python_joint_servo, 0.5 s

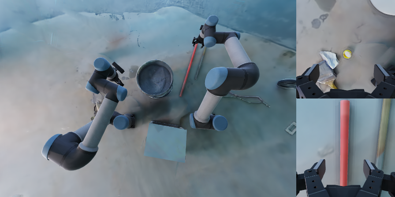R joints -185 -55 79 -114 -90 14, 710 -306 117, 0 -1 -100, -31 -95 1, 60. L joints -204 -116 117 -88 -89 19, 326 391 300, -5 4 -100, -68 -73 0, 85. Camera 73 77 1118, 14 9 -99, 0 -100 -9
right.servo_j([-3.221, -0.958, 1.382, -1.993, -1.579, 0.243])
right.gripper.move(0.060)
left.servo_j([-3.560, -2.019, 2.039, -1.537, -1.553, 0.328])
left.gripper.move(0.085)

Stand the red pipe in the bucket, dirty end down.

right.servo_j([-3.209, -0.926, 1.557, -2.201, -1.578, 0.255])
